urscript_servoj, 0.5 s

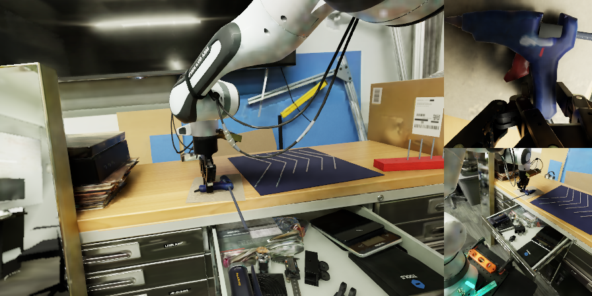R joints 16 42 0 -79 1 122 -73, 701 202 22, -2 2 -100, -100 5 2, 31. Camera 73 357 298, 92 -31 -23, -33 -94 -7
servoj([0.2727, 0.7383, -0.0018, -1.3816, 0.0254, 2.1320, -1.2660])
rq_move(161)

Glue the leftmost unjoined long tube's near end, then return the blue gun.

servoj([0.2747, 0.7804, -0.0033, -1.3232, -0.0086, 2.1211, -1.2578])
rq_move(102)
